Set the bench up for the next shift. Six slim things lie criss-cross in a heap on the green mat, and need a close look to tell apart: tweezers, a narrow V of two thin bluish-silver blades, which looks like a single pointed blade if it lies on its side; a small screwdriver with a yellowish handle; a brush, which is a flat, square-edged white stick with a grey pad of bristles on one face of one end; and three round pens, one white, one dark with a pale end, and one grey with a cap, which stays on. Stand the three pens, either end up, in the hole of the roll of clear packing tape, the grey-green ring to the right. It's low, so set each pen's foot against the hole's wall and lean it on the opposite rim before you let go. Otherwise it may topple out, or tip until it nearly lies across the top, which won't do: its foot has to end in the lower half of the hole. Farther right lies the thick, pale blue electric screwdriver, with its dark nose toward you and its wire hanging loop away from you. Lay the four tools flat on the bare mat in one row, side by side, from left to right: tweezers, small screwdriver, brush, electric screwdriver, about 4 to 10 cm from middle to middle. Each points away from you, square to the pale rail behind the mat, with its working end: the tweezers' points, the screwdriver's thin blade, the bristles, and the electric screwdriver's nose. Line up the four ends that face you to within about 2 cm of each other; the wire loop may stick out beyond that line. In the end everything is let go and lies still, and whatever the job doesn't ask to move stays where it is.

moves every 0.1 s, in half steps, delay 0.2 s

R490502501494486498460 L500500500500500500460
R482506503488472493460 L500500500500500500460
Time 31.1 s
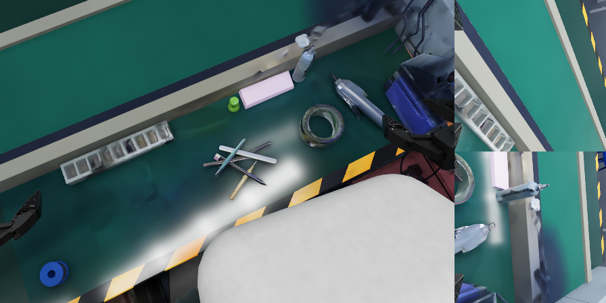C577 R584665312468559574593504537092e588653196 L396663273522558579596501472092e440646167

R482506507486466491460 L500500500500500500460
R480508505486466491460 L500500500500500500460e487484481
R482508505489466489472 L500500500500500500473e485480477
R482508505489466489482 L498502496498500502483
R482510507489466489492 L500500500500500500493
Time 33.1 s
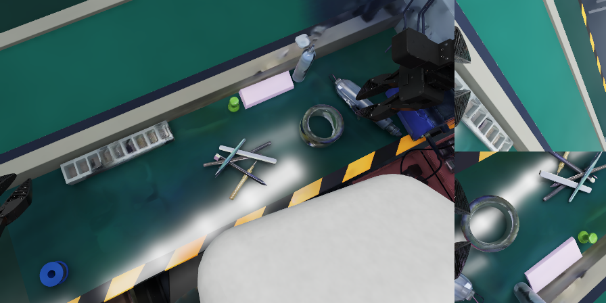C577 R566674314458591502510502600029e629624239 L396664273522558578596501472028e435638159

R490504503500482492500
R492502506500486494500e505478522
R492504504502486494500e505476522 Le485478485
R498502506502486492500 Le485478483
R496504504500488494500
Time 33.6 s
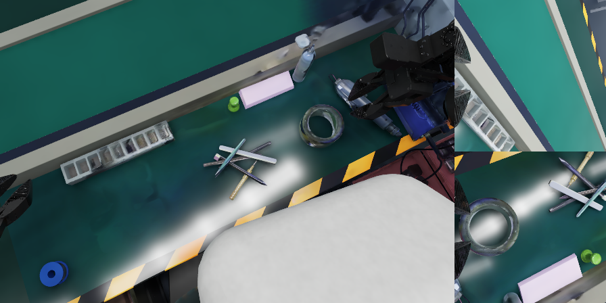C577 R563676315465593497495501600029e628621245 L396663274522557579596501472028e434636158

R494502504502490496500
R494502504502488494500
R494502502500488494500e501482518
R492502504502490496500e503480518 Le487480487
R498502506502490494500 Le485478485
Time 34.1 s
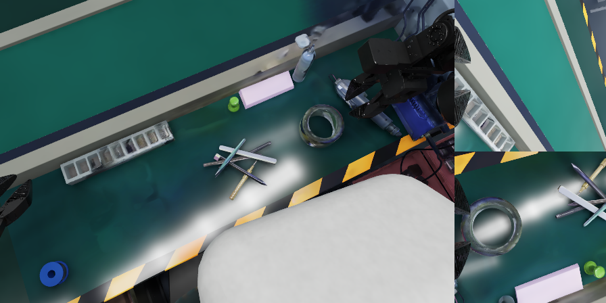C577 R562677315469595494485501599029e628620248 L396664273522558579596501472028e432634156

R496502502502488494500
R494502504502488496500
R492502504502488496500
R494504504502490496500e499484516
R494502502500494496500e503480514 Le489482489
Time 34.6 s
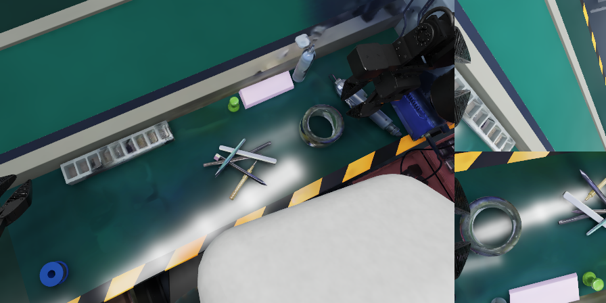C577 R561678315474596493475500597029e627617251 L396664273522558578596501472028e431632155

Le488484491
hold
hold
hold
hold
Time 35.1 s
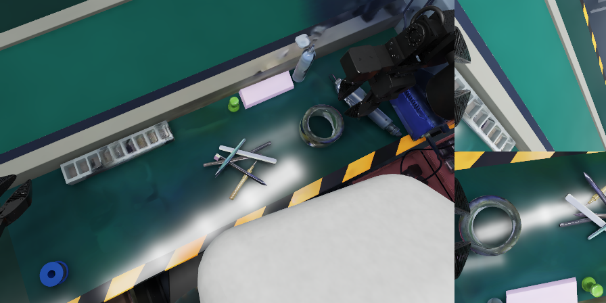C577 R560678315476597493471500596029e627615253 L396664273522558578596501472028e430630154

L506502506500502500500e496498502
L527506523500508498500e487504509
L558516543500516498500e477510523
L587522561498522496500e466516532
L617526568498530496500e458518544
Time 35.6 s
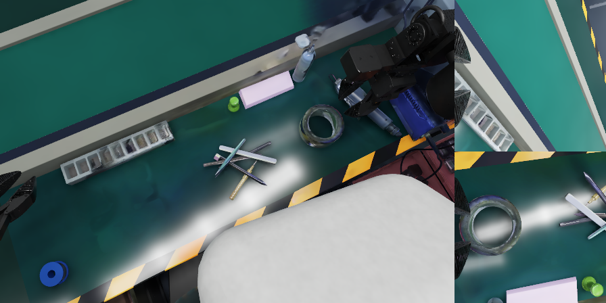C577 R560678316476597493472500596029e627615254 L400665277526558577595500468028e426631157

L639528569498536498500e451518554
L655532560494540500500e447516559
L664534547494542502500e444512567
L667534527494544506500e446508567
L660542502490544507500e446502569
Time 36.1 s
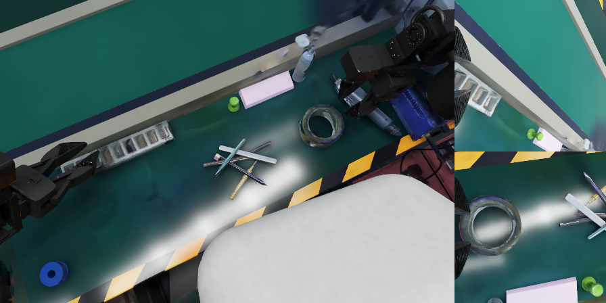C577 R560678316476597493472500596029e627615254 L433673293547560564581499442028e415634169

L647542484489544511500e448496569
L626546469491542514500e453490564
L604546455491538516500e457486556
L581550446489532515500e461482550
L561544445491528516500e468482542
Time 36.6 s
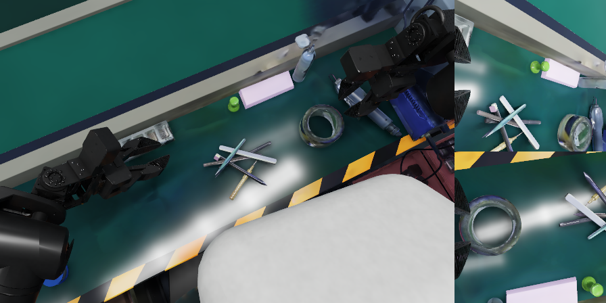C577 R560678316476597493472500596029e627615254 L465684289558571540556500417028e404633184

L541538450493522514500e474482533
L528528459493516510500e481486523
L513518473496510506500e489492515
L507506488e496496506
L502500496
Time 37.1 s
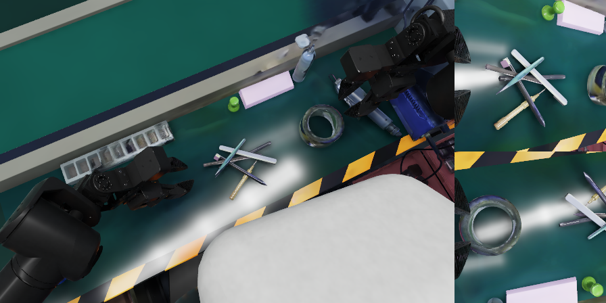C577 R560678316476597493472500596029e627615254 L474692279556579526542500409028e398630192

hold
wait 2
L504500500e500500502
L510502505500498498500e502504506
L520504507498496494500e505510510
L527506511497494490500e509514513
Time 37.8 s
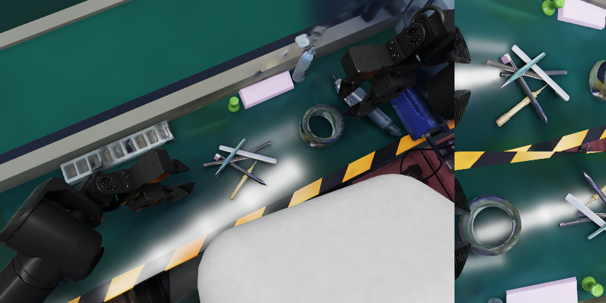C577 R560678316476597493472500596029e627615254 L475692279556579526541500409028e397630193

L535508516495492488500e511520519
L545508520495492486500e515522525
L553506523495490484500e517524529
L561506523493490482500e518526535
L569504526491490482500e522528543
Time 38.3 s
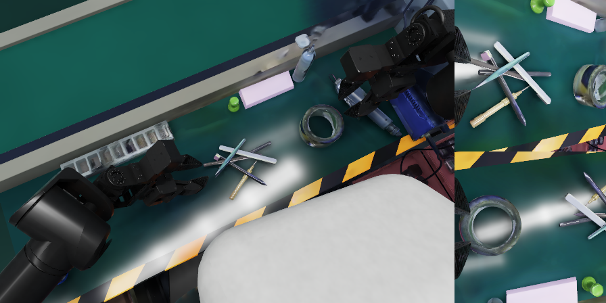C577 R560678316476597493472500596029e627615254 L484694282562574527547493412028e400634198

L575504526489490481500e523528549
L579502524487490481500e525526555
L583502522487492483500e527524561
L585498520485494485500e528522568
L587498517483494489500e532516574
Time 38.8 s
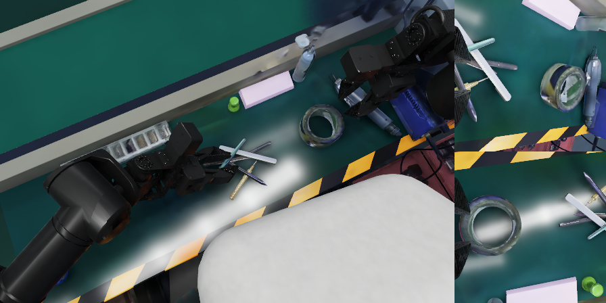C577 R560678316476597493472500596029e627615254 L504694289572565527553475419028e406640211

L583498514482496493500e532510580
L582500506482498495500e532504582
L574502502480500501500e534498584
L566504497480502505500e536492586
L556506497482502509500e535482588
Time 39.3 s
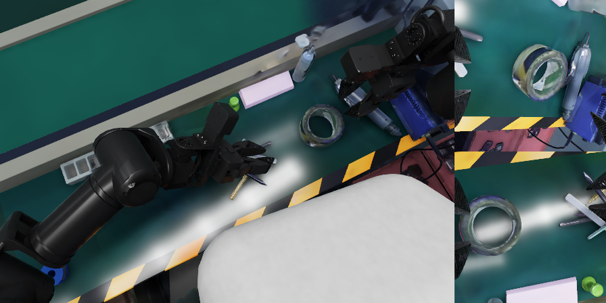C577 R560678316476597493472500596029e627615254 L524694291574564519555458428028e413642230

L544510492483502515500e534474586
L532512492483504521500e536468586
L518514495485506523500e538462584
L502516500489504527500e534456578
L486516503490504532500e532450574
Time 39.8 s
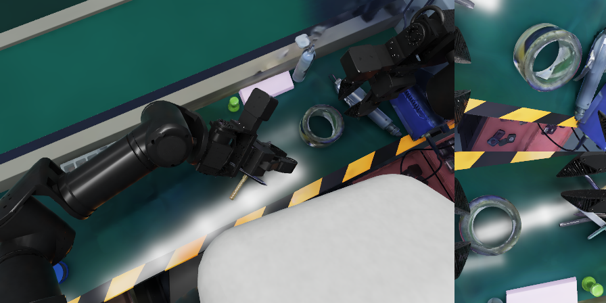C577 R560678316476597493472500596029e627615254 L534696289565576506560454434028e422636250

L478514507490504534500e534446570
L465512516494502536500e533444564
L455508522496500536500e531442556
L447502525498500536500e527440550
L444498531498498536500e528442546
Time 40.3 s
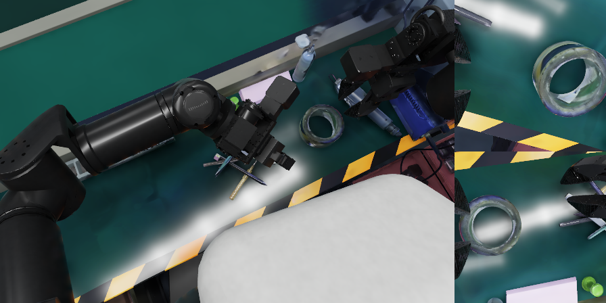C577 R560678316476597493472500596029e627615254 L527699291541591498571467437028e429623267

L442492533500498534500e526444539
L442488535502498532500e522446531
L446486533503496528500e521450527
L452484532503496526500e519456521
L456484530503496522500e515464517
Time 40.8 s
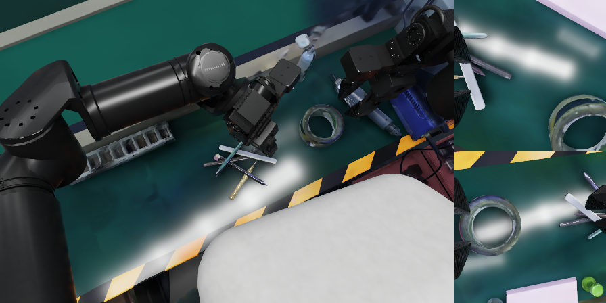C577 R560678316476597493472500596029e627615254 L513696298513599498579488440028e435611276

L467486524503498516500e511470513
L473490517501498512500e508478508
L485494509502500508500e506488504
L494498504e504494502
hold
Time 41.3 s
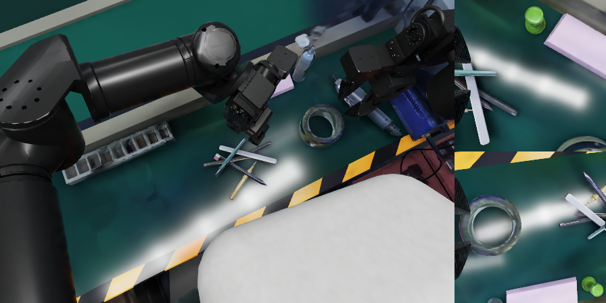C577 R560678316476597493472500596029e627615254 L505693303500600500582500442028e438604279

hold
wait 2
L502512500
L502524500
L498532498
L498532498
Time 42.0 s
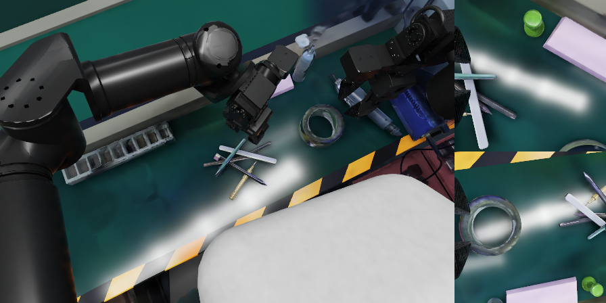C577 R560678316476597493472500596029e627615254 L505695304500600501581501442028e438604279

L498532498
L500530498
L498530496
L498530498
L498530498
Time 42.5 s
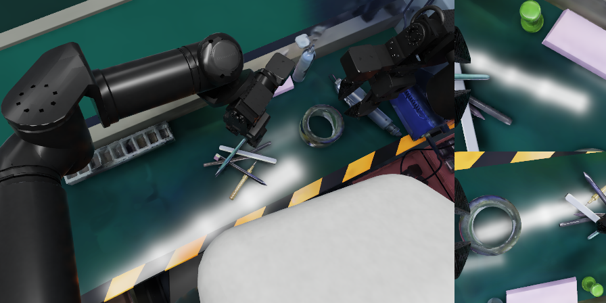C577 R560678316476597493472500596028e627615254 L505702304500600501581501442028e440608278

L500530498
L500524498
L498522498
L498522498
L498520498
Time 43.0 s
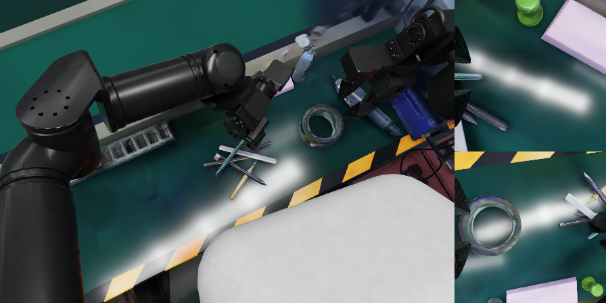C577 R560678316476597493472500596028e627615254 L505708303500600501581501442028e442610277

L500514498
L500510500
L500506500498500500472
L498504500498500500472
L498502500500500500481
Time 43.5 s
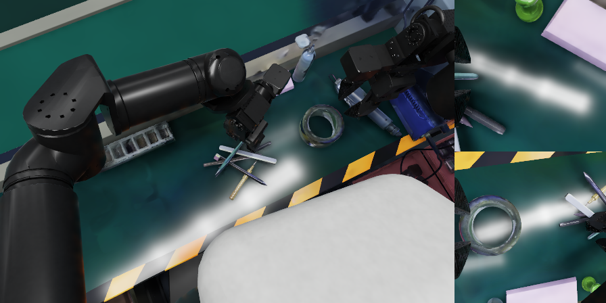C577 R560678316476597493472500596028e627615254 L505712303500600500581500442019e443612277

L498500500500500500491
L498500500500500500491
L498500502500498500491
L498488502
L498476502
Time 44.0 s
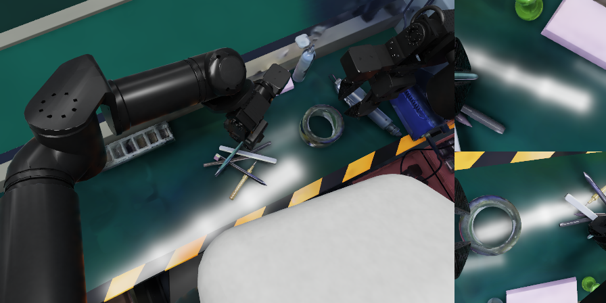C577 R560678316476597493472500596028e627615254 L505712303500600500581500442009e442612277

L502470502
L502468502
L502468502
L500480504
L500492502
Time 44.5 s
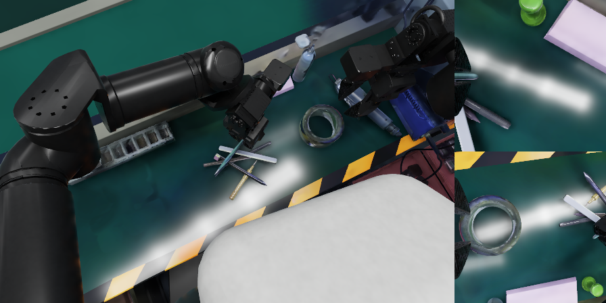C577 R560678316476597493472500596028e627615254 L505705303500600499582500442009e441610278

hold
hold
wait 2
L494494494502510500491
L487488485502520498491
L485484481502524498491
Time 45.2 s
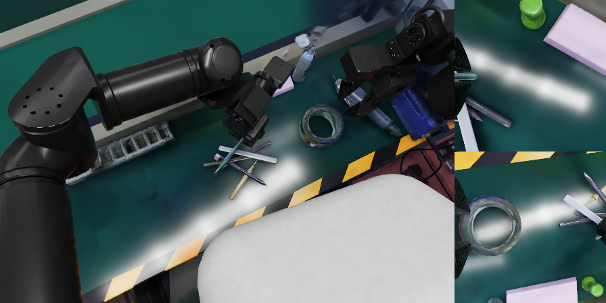C577 R560678316476597493472500596028e627615254 L505704303500600500580500440009e439608278

L489488487502516498491
L491492485502518498491
L485492481502522498491
L483490477502524496491
L487494483502516498491
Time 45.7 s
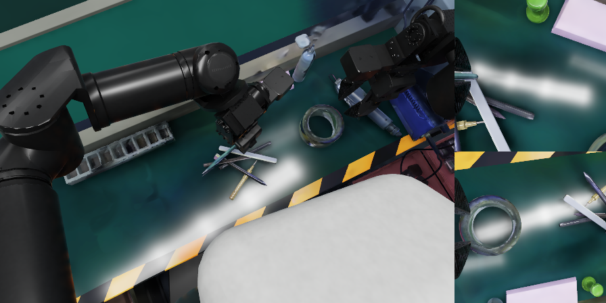C577 R560678316476597493472500596028e627615254 L501702298501600502567501426009e435607277

L487496483500516498491
L485496479500520498491
L483494477502522496491
L489496481502518496491
L487498479500518498491
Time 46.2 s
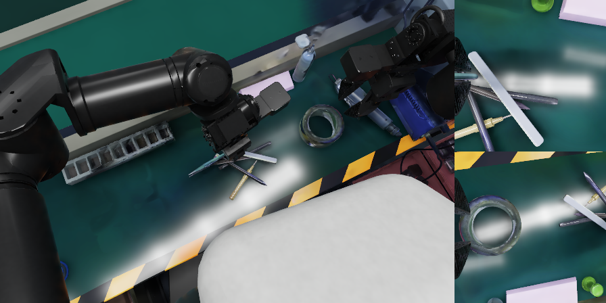C577 R560678316476597493472500596028e627615254 L497700294504600504553501415009e430606276

L485498477500520498491e480480497
L483498475500522496491e476476497
L483498485502518498491
L483500481500518500491
L483500477500520498491
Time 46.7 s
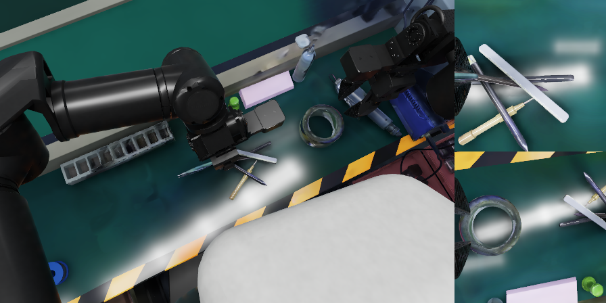C577 R560678316476597493472500596028e627615254 L493700289507600504539501408009e424603274

L481498475500522496491e474476495
L487500481500516498491e482470499
L483500483502518500491
L481502479500522498491
L477500473498524496491
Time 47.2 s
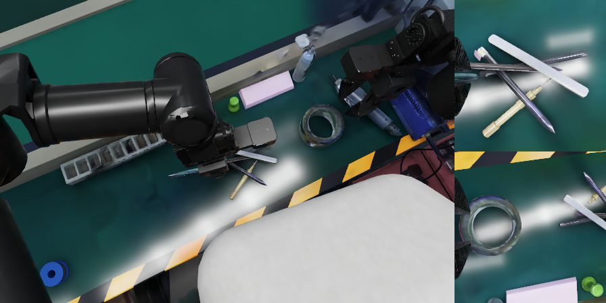C577 R560678316476597493472500596028e627615254 L490700285510599503523501403009e419599273

L483500479500516498491e482474495
L485500479500516498491e484470497
L479502479500522498491
L475504473500524498491
L483502477500516500491
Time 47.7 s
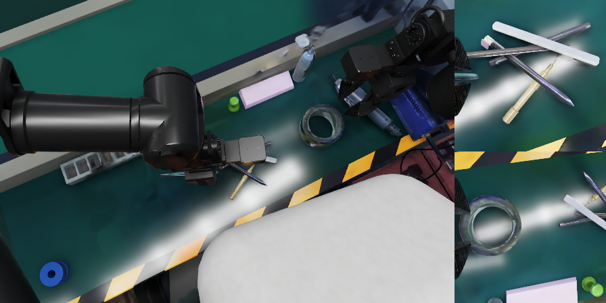C577 R560678316476597493472500596028e627615254 L486700280513599501504501400009e414595270

L483502477498516500491
L483502479498522498491
L477504473498524498491
L481504479498516498491
L481504479498516498491
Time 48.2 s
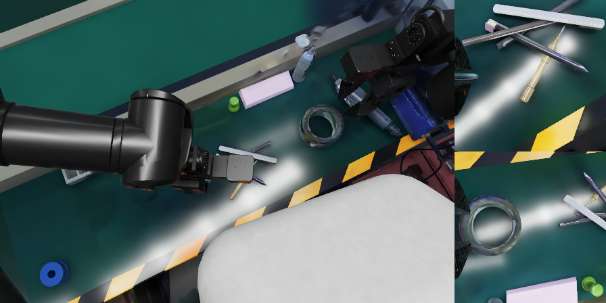C577 R560678316476597493472500596028e627615254 L482700275515599499486501401009e409590267

L481502477500520498491
L476504471498522498491
L481504477498516500491
L479504479498516500491
L483504477498522498491
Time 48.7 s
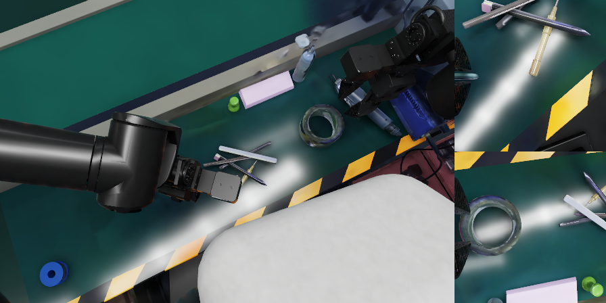C577 R560678316476597493472500596028e627615254 L478701271517598496471501404009e405586264

L475506473496522498491
L481504479496516500491
L479504481498516500491
L481504479498520498491
L476506471496522498491
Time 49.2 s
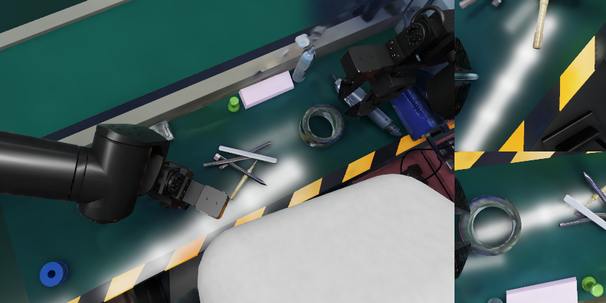C577 R560678316476597493472500596028e627615254 L474701266518598492454501411009e402581261

L481506479498516500491
L479506481498514500491
L481504477498520498491
L475506475496522498491
L479506483498516500491
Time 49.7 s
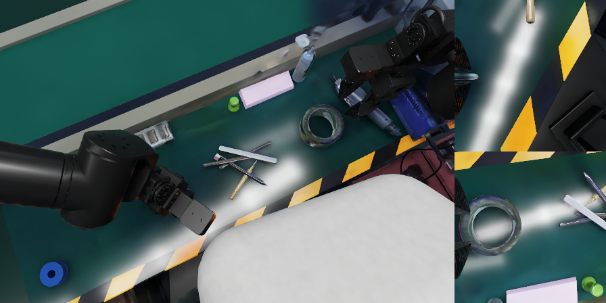C577 R560678316476597493472500596028e627615254 L470702261519597487439501421009e400577259

L479508485498516502491e506484504
L479506479496520500491e508482506
L475508479496522500491
L479508485498516500491
L479508483498516500491
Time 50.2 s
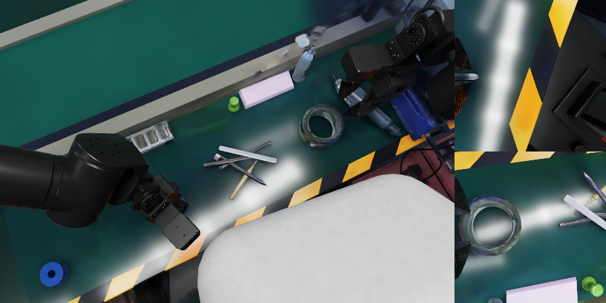C577 R560678316476597493472500596028e627615254 L466703256518597482426501433009e401574259

L479508481498522500491
L475510479498524500491
L481508485498516500491e492506494
L481510485496516502491e492512494
L485514483496520500491
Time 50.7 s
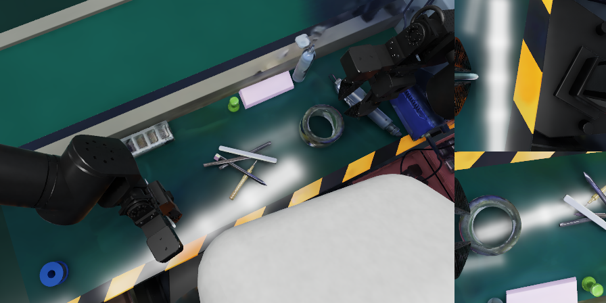C577 R560678316476597493472500596028e627615254 L462705251515596478416501446009e401573259

L483516481498524498491
L485512485498516500491
L490518491
L496526498e494530498
L498522500e488530491
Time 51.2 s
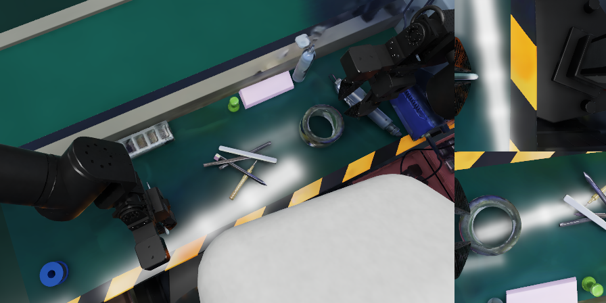C577 R560678316476597493472500596028e627615254 L459708248513596474409501458009e401575260

L500512500
L500504502500500500514
L500502500500500500512
L500502500500500500510
hold
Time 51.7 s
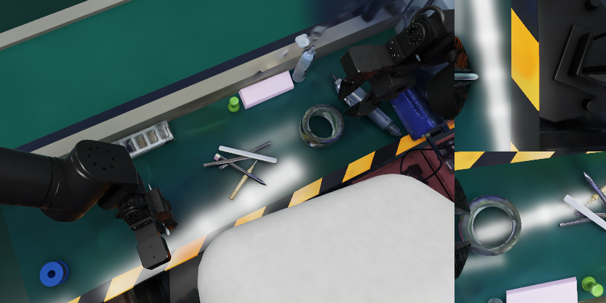C577 R560678316476597493472500596028e627615254 L459711248512596474409500459017e400579259

hold
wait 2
L498488500
L498476500
L500470498
L500470498504500502506e478490471
